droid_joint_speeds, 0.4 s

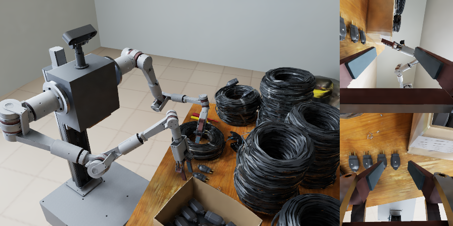R joints 162 -112 -121 -52 16 109 36, 626 56 137, 28 2 -96, 7 -100 0, 52. L joints -86 -65 87 -110 -112 61 -21, 558 257 195, 39 -92 7, 7 10 99, 78. Torso joints 515. Base. Camera 1115 -760 1133, -48 67 -56, 81 59 0

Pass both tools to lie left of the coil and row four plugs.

done
